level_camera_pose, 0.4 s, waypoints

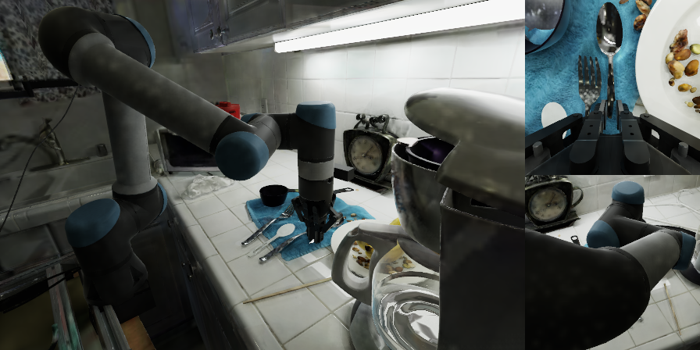R 97 377 516, -1 100 0, 66 0 -75, 12. Camera 402, -3 39 92, 100 8 0
R524594379499600500566500425012

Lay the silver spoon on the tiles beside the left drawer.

R524579379499600500566500425004
